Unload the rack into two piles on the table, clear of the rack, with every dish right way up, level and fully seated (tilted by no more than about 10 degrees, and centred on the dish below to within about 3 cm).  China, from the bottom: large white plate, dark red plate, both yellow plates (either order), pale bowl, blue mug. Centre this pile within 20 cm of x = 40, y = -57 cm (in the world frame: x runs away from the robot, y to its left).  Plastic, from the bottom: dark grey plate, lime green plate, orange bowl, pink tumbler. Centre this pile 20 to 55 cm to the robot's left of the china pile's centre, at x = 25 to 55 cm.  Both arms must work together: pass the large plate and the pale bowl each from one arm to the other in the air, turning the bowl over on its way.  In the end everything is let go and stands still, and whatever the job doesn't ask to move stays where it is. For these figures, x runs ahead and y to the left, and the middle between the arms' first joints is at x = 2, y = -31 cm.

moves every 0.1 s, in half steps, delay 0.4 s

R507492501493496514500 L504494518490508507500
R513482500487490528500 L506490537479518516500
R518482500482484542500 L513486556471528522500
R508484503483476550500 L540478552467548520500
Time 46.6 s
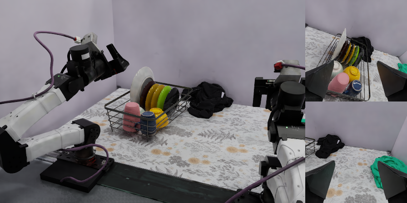C522 R599581458526477594596494472090 L471573504535490593583457465091

R488508508483464554500 L568480541468564517500
R481524511484458556500 L563478541474562519500
R480534509484458556500 L547478549477554522500
R486538507483460554500 L533482557480546523500
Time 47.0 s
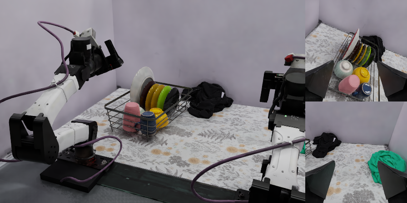C522 R606579457533486593594503467090 L465574513528505596588459476091

R486542507485460553500 L528490560479542525500
R489544505486464551500 L522494561479540525500
R494550505486466551500 L519498560479538525500
R496550502487468548500 L516502559478538524500
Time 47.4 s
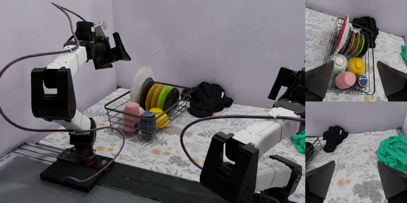C522 R609583457526503596593525474090 L472573523550527582583459463091

R501548502486470546500 L515510555476536524500
R502546499486474542500 L516510548477538522500
R496524500492478526500 L515502524485530516500
R492518497495480522500 L516506515484528514500
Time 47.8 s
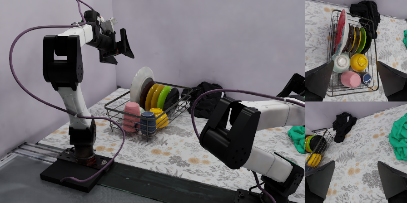C522 R611592458513517598587546481090 L474574535558543569581462456091

R492514497496480520500 L516504506484528512500
R496512497496482520500 L516496515485528511500
R495508498499484516500 L513502509486522509500
R489502496502488510500 L513508499486520507500
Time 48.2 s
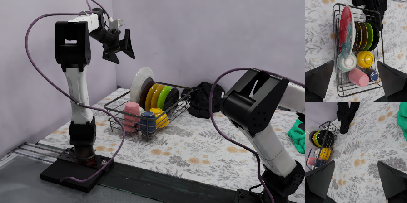C522 R614602458497529596572568482090 L475579548560560553580465451091

R485488496505490502500 L514500491487518506500
R488480499508492498500 L512492497492518506500
R489480501508492498500 L511496499492516506500
R491480500508492498500 L507500497492516506500
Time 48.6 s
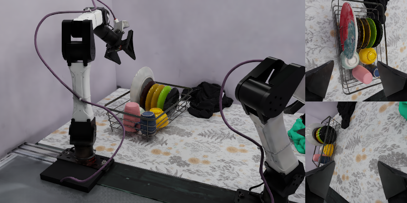C522 R615606458489533594564574482090 L475581553560568543577465447091

R491480500508492498500 L508502498492514506500
R493482499506494499500 L505500497492514506500
R493488499 L506496493495510503500
R496496500 L504494489496508502500
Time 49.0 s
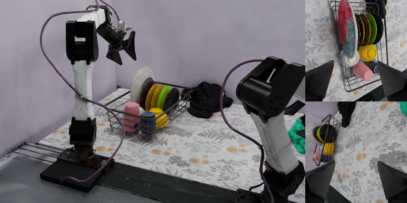C522 R614607457488533594564574482090 L476582555560572535575465444091

L504490485498506501500
L503488488
L505486491
L506488493
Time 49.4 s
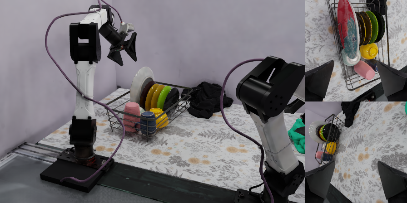C522 R613604457485530594565575486090 L477583557559575530574464442091

L504488494
L505492496
L503498496
hold
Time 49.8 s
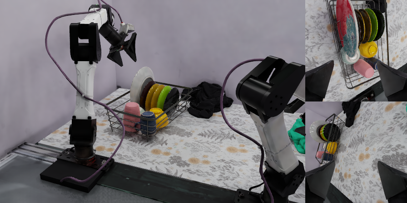C522 R613604457485530594565575487090 L477583555559575528573464442091

hold
hold
L514520502500502500460
L527542505503504501460
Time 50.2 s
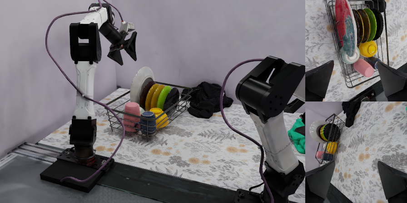C522 R613604457485530594565575487090 L477582555559575528573465441091

L537560509504504503460
L538556515507502501483
L524522522513496500488
L516510525516494501500
L514506525515492500500
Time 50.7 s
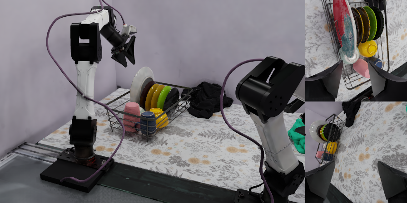C522 R613604457485530594565575487090 L479587554560576524571463440051

L513506518513492500500
L513508514509494500500
L509506515509492500500
L507502514509492500500
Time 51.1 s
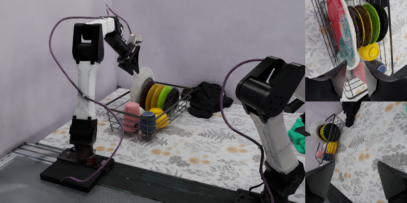C522 R613604457485530594565575487090 L484595555560577522570464438037

L503504512507492501500
L502502510507494501500
L505500511507494501500
L504504509507494501500
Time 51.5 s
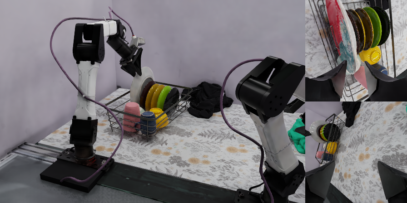C522 R613604457485530594565575487090 L487598556560576524570465438037

L506506508504494500500
L502504508504494500500
L499496507504494500500
L497496508504494500500
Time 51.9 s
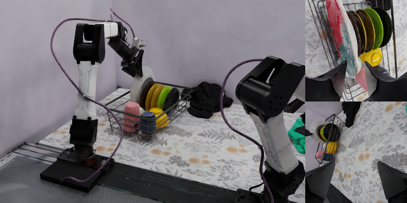C522 R613604457485530594565575487090 L488600557560576524570465438037

L496496506504494500500
L496496506504494500500
L495496504504494500500
L497494504503494501500
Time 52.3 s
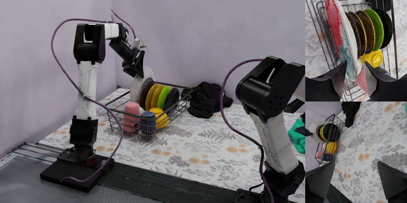C522 R613604457485530594565574487090 L489601557560576525570465437037

L497490504504496500500
L497488504
L498492501
hold
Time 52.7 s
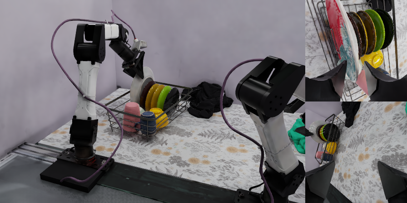C522 R613604457485530594565574487090 L489602558560576525571465438037

L499504498
L499506498
L499506498
L500504500
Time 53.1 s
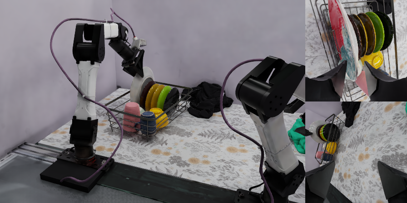C522 R613604457485530594565575487090 L489600558559575528571467438037

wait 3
R500500500500500500460 L500502500498500501464
R500498500500500500460 L500502500498500501464
R500498500500500500467 L500502500498500501478
R500498500500500500494
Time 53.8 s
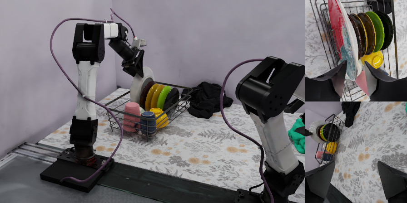C522 R613604457485530594565575487090 L489600558559576528572467438037

hold
hold
L500480500503500501496
L501458497
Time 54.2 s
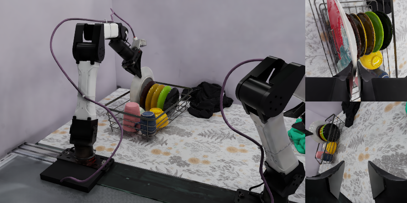C522 R613604457485530594565575487048 L489600558559575528571466439006

L499428494509500496496
L499402489516500492496
L503402492521502488496
L506382489532504483496
L505358487540504477496
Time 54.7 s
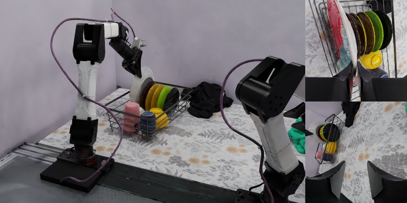C522 R613604457485530594565575487046 L489600557558577527572466440006

L504340485545504474496
L505330482553506471496
L505328482556510469496
L507346488554510473496
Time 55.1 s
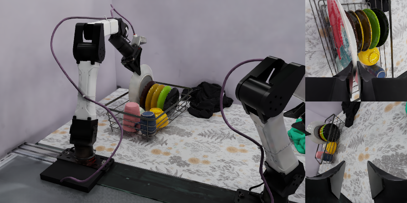C522 R613604457485530594565575487046 L488595555558577527573466440006

L515360484559516479496
L525372482563520484496
L539394471567528493496
L552412460571532500496
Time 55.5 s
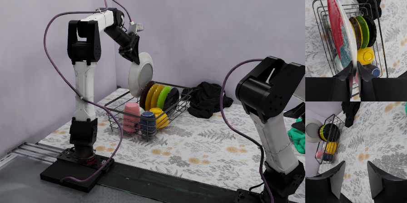C522 R613604457485530594565575487046 L487581551562570536571470436006

L565430454574536507496
L568440457576534511496
L567446464579532514496
L569448468578530512496
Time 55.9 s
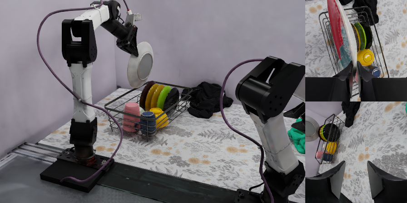C522 R613604457485530594565575487046 L487572547564563544568480430006

L576450464578530510496
L583452459574532507496
R483476510494498507500 L582452462568530504496
R463456520488494517500 L578452468559528499495
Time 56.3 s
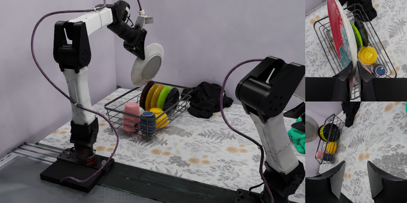C522 R613604457485530594565575487046 L495574537563562546557504418006

R450442526484492523500 L568454479554522497495
R440442528480492529500 L558454488553518495496
R438452527477496535500 L555442494558514493496
R435458526473498537500 L554430497561512489496
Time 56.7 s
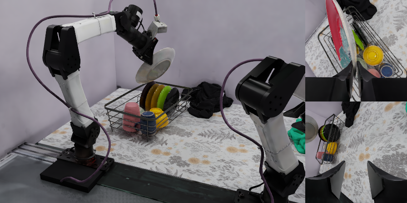C522 R612603458485531594564575486046 L503576528563559550541530414006

R434456529473498537500 L559432490561514489496
R435456530474500534500 L565432487563514488496
R446466527477502531500 L557430495559512485496
R446472530477502531500 L561428494562512486496
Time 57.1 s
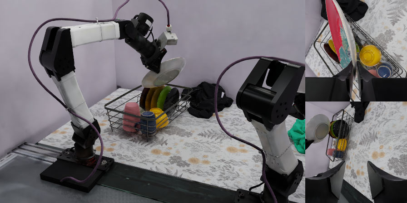C522 R603592463475535590558580485046 L510582520562561548526541413006

R447476533477502531500 L566430489565512487495
R440480541475500532500 L573436481570514489496
R439488548475500532500 L579440476570516489496
R443502553474500530500 L577442481570516489496
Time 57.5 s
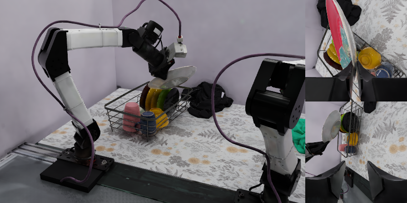C522 R593583467465540585548585480046 L517587513563561548511555417006

R447508556476502529500 L575442489567512488496
R471504547486504518500 L558436506556504483496
R478506548492506515500 L552434507552504480496
R483506548496506511500 L547432507550502479496
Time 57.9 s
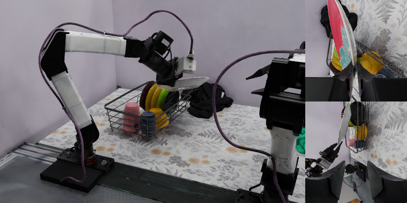C522 R581579472455543578536589472046 L525591504565557550492570429006

R479510550498502510500 L546434505550502479496
R482512542499500507500 L543432507542500476496
R495510531 L540434506537500476496
R504508522 L534430511535498475496
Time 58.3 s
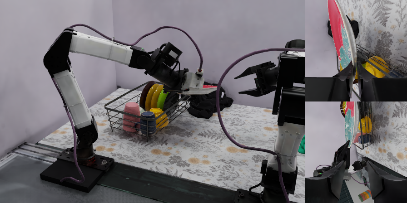C522 R574580477449546573527589462046 L532595499567554552478580445006

R504508518 L532428512532498474496
R502510514 L530432508530498475496
R502512514 L530434508528498474496
R500514515 L528436507528498474496
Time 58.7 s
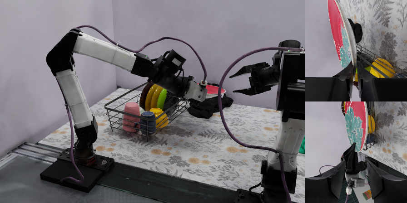C522 R571581481447546571523589460046 L535597496568551554471585457006

R500514513 L528436507528498474496
R501512506 L525432511525496473496
R502508504 L522428514520492471496
R501508502 L518424516516490468496
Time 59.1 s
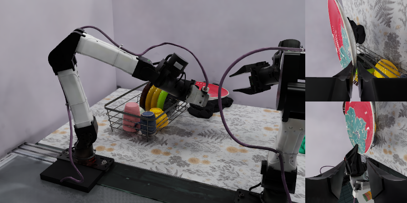C522 R571581482448545572523589461046 L538598495569549554466587464006

R501508502 L517424517516490468496
R501508502 L517422517515490466496
R500506500 L517424517513492467496
L518426514513492467496
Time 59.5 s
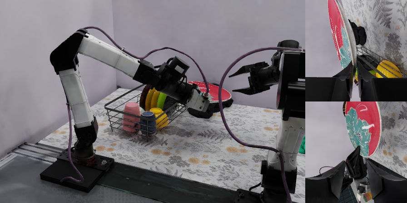C522 R571581483448545573523589461046 L539599494569548554463588469006

L515434513511494471496
L515442508507494472496
L513452505502498477496
L512462501502500481496
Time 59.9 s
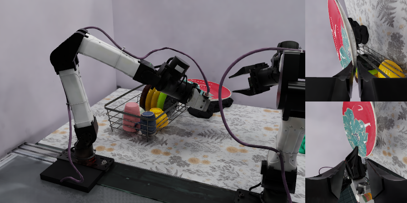C522 R571582483448545573523589461046 L539597495569545556465589471006

L510472498500502485496
L508482498499502489496
L505494497
L504502498
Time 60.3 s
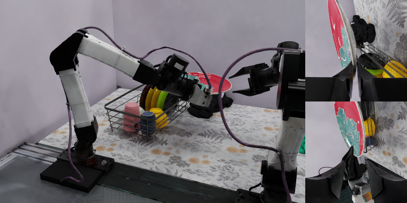C522 R571582483448545573523589461046 L540593496570538560472593474006

L501508497
L501508497
L501508497
L501508497
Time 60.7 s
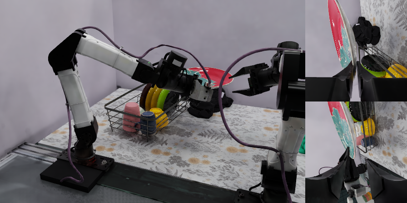C522 R571582483448545573523589461046 L541589496573533561478594475006

L501508497
L501508497
L501508497
L501508497
L501506497
L499506498
L500506500
L500506500
R492506515507500497500 L500506500
R482512528514500493500 L498506501
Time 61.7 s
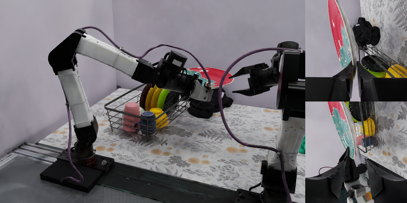C522 R571582483448545573523589461046 L541589496573533560478594475006

R475518540514500493500 L498506501
R480512547513502494500 L498506501
R489504547511506495500 L498506501
R499498536510506498500 L498504501
R500496529508506498500 L498504501
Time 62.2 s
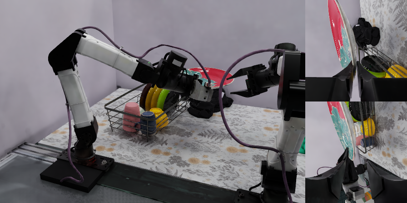C522 R569584484447544572525590463046 L541589496573533560478594475006

R498498525506504499500
R496500524
R493502523
R495502522
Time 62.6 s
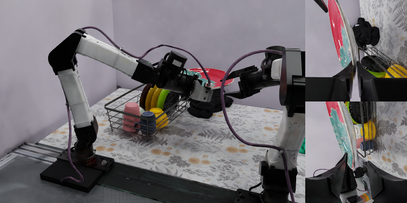C522 R566587489448543574526590466046 L541589496573533560478594474006

R497500521
R498498519
R500496515
R503492512
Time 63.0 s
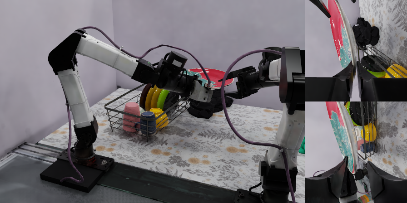C522 R564588492448543574526590466046 L541590496573534560478594474006

R504492509
R503492507
R503492507
R503492507
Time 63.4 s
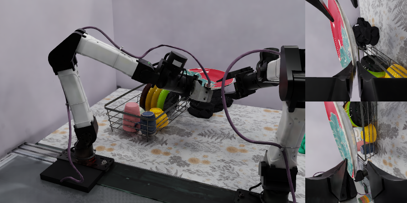C522 R563589493448543574526590466046 L541590496573534560478594474006

R503492505
R502494504
R502494504
R501494502
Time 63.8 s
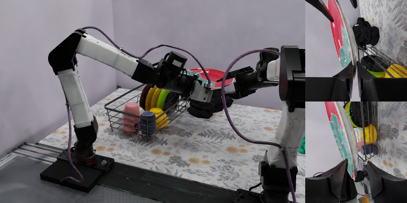C522 R563589494449543575526590466046 L541590496573534560478594474006

R501496502
R501496502
R500496500
R500496500
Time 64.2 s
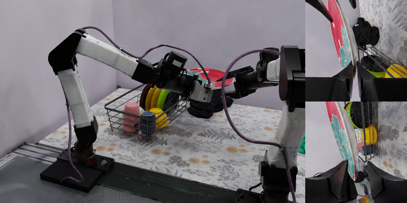C522 R564589494449542575526591467046 L541590496573534560478594474006

R500496500
R500496500
hold
R500496500
R500496500
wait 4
R500500500500500500460
R500498500500500500460
R500498500500500500467
R498496501500500500494
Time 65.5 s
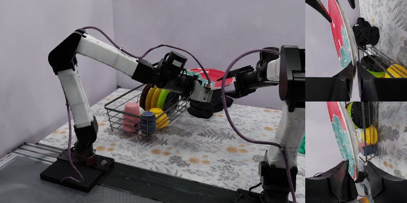C522 R564588494449542575526591467046 L541590496573534560478594474006

R498496501500500500494
R500496500501500502495
R498496501
R498496501
